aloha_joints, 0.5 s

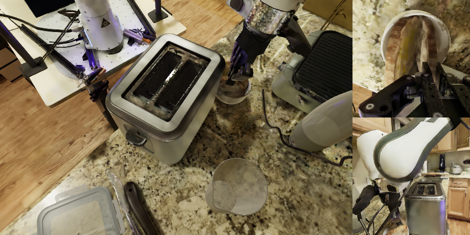R joints 3 13 15 -117 -19 123 162, 549 130 97, -2 -21 -98, 73 -67 13, 12. Camera 727 -213 549, -36 29 -89, 63 77 0
[0.050, 0.223, 0.269, -2.034, -0.330, 2.146, 2.831, 0.14]

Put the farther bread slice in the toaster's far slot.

[0.059, 0.223, 0.257, -2.034, -0.334, 2.145, 2.830, 0.13]
